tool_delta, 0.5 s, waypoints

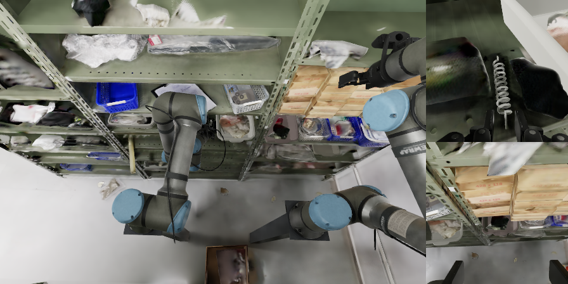R 471 524 498, 1 88 48, 100 2 -5, 88. L -39 1174 719, 25 65 72, 95 0 -33, 25. Camera 1442, 0 88 48, 100 1 0

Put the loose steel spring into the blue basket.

L506500509500500500499
